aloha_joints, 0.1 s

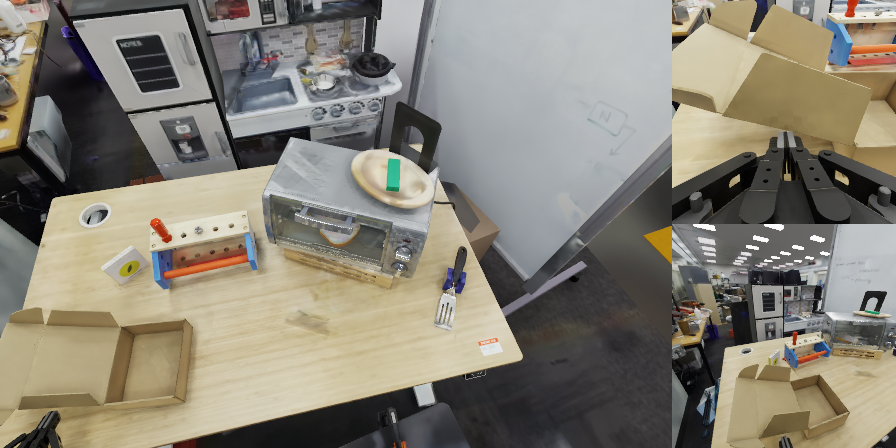R joints -123 -48 104 -177 -147 54, 421 511 100, 86 -22 -47, -25 -97 1, 1. Camera 162 11 914, 51 -20 -84, -35 -94 0
[-2.149, -0.834, 1.817, -3.094, -2.561, 0.945, 0.01]

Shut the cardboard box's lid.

[-2.151, -0.781, 1.771, -3.108, -2.559, 0.941, 0.00]
